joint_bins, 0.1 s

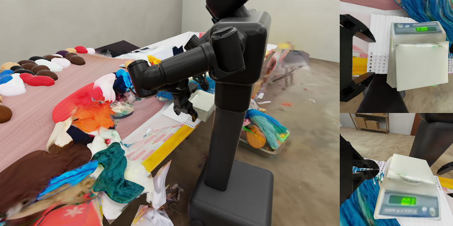R joints 89 -108 -54 -119 -28 39 74, 180 -300 107, -63 19 -76, 77 2 -63, 0. L joints 107 148 67 -127 56 55 4, 208 -15 37, -4 -37 -93, -98 20 -3, 94. Camera -113 920 736, 35 -75 -56, -91 -42 0

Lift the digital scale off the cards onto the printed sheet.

130 126 128 130 127 127 126 0 130 133 130 129 132 134 133 255
